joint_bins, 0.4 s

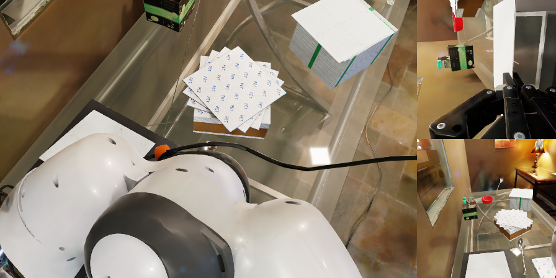R joints 29 64 49 -101 -105 68 61, 426 437 71, 82 -50 -29, -25 15 -96, 4. Camera 151 201 801, 45 -6 -89, -3 -100 6

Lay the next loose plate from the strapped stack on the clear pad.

127 129 129 129 128 128 126 127
